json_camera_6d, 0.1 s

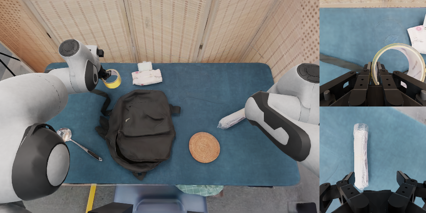R 430 29 737, 14 35 93, 46 81 -38, 79. L -293 -150 889, 1 13 99, 100 1 -2, 9. Camera 888, -1 -41 -91
{"right": {"position": [0.430, 0.029, 0.737], "rotation": [0.878, -0.476, 0.049, 0.457, 0.806, -0.375], "gripper": 0.079}, "left": {"position": [-0.293, -0.150, 0.889], "rotation": [0.011, -0.991, 0.131, 1.000, 0.009, -0.016], "gripper": 0.009}}

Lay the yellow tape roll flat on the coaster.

{"right": {"position": [0.430, 0.029, 0.737], "rotation": [0.878, -0.475, 0.048, 0.457, 0.807, -0.375], "gripper": 0.079}, "left": {"position": [-0.292, -0.135, 0.871], "rotation": [0.012, -0.987, 0.158, 1.000, 0.009, -0.016], "gripper": 0.000}}
